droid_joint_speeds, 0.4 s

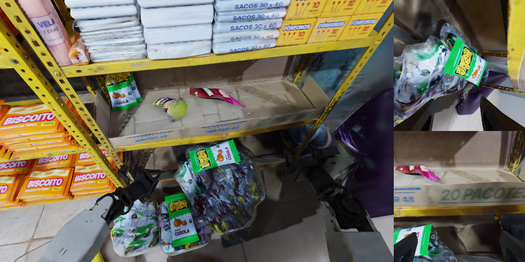R joints 25 -12 -8 124 -13 -20 10, 495 -274 638, 97 17 -17, 18 -98 0, 84. L joints -18 43 -15 -110 116 13 -18, 469 209 481, 69 -51 -52, 36 -38 85, 47. Torso joints -593. Base. Camera 164 59 1182, 60 0 -80, 0 -100 0

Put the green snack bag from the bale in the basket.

[0.00, 0.00, 0.00, 0.00, 0.00, 0.00, 0.00, 0.07, -0.02, 0.03, -0.10, 0.24, -0.17, 0.16, 0.35, 0.47, 0.000, 0.000, 0.000, 0.000]
